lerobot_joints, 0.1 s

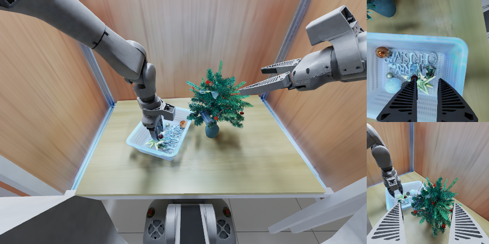R joints -98 -71 65 -143 89 -69 15, 291 -188 451, 63 52 -57, 71 -69 14, 119. L joints -51 23 150 -107 -60 27 -26, 354 150 129, 11 -3 -99, -97 23 -11, 52. Base. Head 0 44. Camera -114 27 679, 71 0 -70, 0 -100 -1
{"right_j1.pos": -97.9, "right_j2.pos": -70.9, "right_j3.pos": 64.6, "right_j4.pos": -143.3, "right_j5.pos": 88.9, "right_j6.pos": -68.7, "right_j7.pos": 14.8, "right_grip.pos": 99, "left_j1.pos": -50.5, "left_j2.pos": 22.6, "left_j3.pos": 149.7, "left_j4.pos": -106.7, "left_j5.pos": -59.9, "left_j6.pos": 27.3, "left_j7.pos": -25.6, "left_grip.pos": 43, "forward.pos": 0.0, "left.pos": 0.0, "turn_left.pos": 0.0, "pan.pos": 0.0, "tilt.pos": 44.4}

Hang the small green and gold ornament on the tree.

{"right_j1.pos": -97.9, "right_j2.pos": -70.9, "right_j3.pos": 64.6, "right_j4.pos": -143.3, "right_j5.pos": 88.9, "right_j6.pos": -68.7, "right_j7.pos": 14.8, "right_grip.pos": 99, "left_j1.pos": -50.5, "left_j2.pos": 21.6, "left_j3.pos": 150.1, "left_j4.pos": -107.3, "left_j5.pos": -58.2, "left_j6.pos": 26.8, "left_j7.pos": -25.6, "left_grip.pos": 43, "forward.pos": -0.1, "left.pos": 0.1, "turn_left.pos": 0.0, "pan.pos": 0.0, "tilt.pos": 44.3}
